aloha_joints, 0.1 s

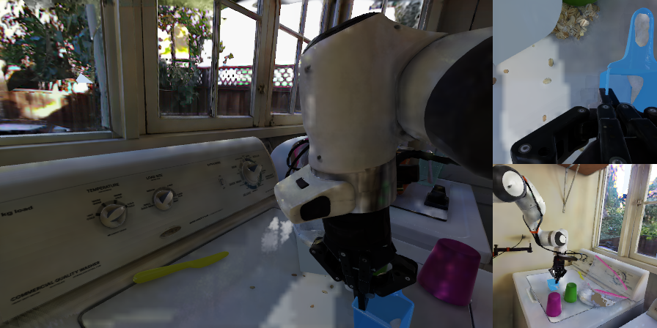R joints 43 34 -1 -98 -10 117 -59, 463 378 42, -9 -29 -95, -95 -27 17, 2. Camera 342 686 301, 78 -57 -26, -58 -81 7
[0.755, 0.585, -0.017, -1.719, -0.177, 2.037, -1.033, 0.03]

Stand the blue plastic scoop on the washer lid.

[0.753, 0.604, -0.018, -1.692, -0.178, 2.023, -1.033, 0.00]
